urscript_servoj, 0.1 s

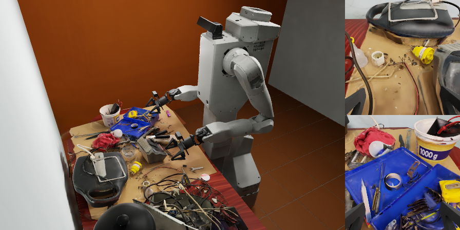R joints 32 -4 -2 126 -4 -26 1, 439 -236 134, 93 2 -37, 2 -100 0, 89. L joints -30 3 3 -125 4 26 0, 451 251 137, 93 2 -35, 2 -100 1, 89. Camera 802 1265 1134, -28 -78 -56, -94 34 0
servoj([0.5539, -0.0670, -0.0317, 2.2000, -0.0625, -0.4553, 0.0110]) # right
rq_move(2) # right
servoj([-0.5238, 0.0465, 0.0547, -2.1816, 0.0749, 0.4488, -0.0033]) # left
rq_move(2) # left

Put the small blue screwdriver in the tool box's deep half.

servoj([0.5478, -0.0780, -0.0324, 2.1985, -0.0663, -0.4674, 0.0298]) # right
